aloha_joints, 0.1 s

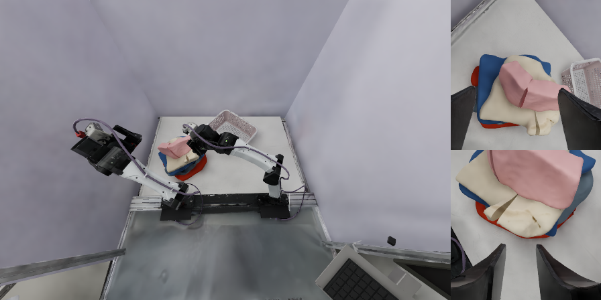R joints 66 112 123 -49 4 4, 220 165 309, 39 70 -60, 87 -49 0, 32. L joints 65 63 101 -75 42 -9, 187 430 420, 86 27 -44, 48 -71 52, 87. Camera -177 32 955, 51 -4 -86, -3 -100 3
[1.138, 1.097, 1.771, -1.307, 0.737, -0.163, 0.99, 1.154, 1.955, 2.148, -0.849, 0.076, 0.062, 0.37]

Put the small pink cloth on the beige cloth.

[1.138, 1.097, 1.771, -1.307, 0.737, -0.163, 0.99, 1.081, 1.624, 1.787, -0.749, 0.097, 0.066, 0.71]
